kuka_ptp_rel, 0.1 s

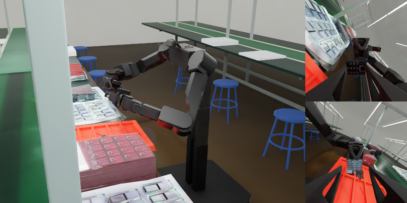R joints -50 41 54 -90 -33 50 -17, 534 -53 247, 1 100 -1, 93 0 38, 69. L joints 36 -27 -41 94 118 -2 -52, 543 -2 231, 1 -100 -2, -38 -3 92, 48. Torso joints 79. Base. Camera 1005 1656 812, -36 -87 -34, -93 38 0

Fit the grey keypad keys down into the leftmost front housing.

R: PTP_REL {A1 0.08, A2 -0.15, A3 -0.05, A4 0.00, A5 0.11, A6 0.03, A7 0.00}
R: GRIP(68.6)
L: PTP_REL {A1 -0.12, A2 0.25, A3 0.05, A4 0.00, A5 0.00, A6 0.00, A7 0.00}
L: GRIP(43.4)
